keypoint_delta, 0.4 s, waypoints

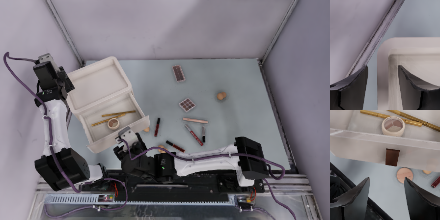R -169 737 282, -60 31 74, 78 1 63, 51. L -463 678 534, -42 51 75, 87 0 49, 44. Camera 949, -2 86 51, 100 2 0

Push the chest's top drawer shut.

R485544497521445540526446517 L500500500496500498504500502
